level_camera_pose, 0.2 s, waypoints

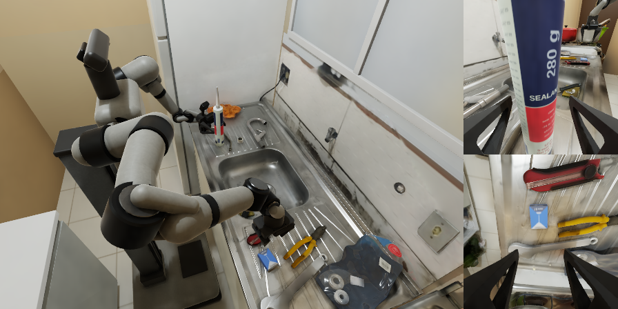R 124 705 358, 6 99 -10, 88 -1 47, 61. L -67 745 959, 74 0 -67, -67 1 -74, 79. Camera 854, 0 70 72, 100 0 0
R531676339506599490588499547061 L483686490574500433433501426079

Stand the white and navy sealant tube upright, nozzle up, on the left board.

R531676340506599489588500547062 L483686490574501433433500426080
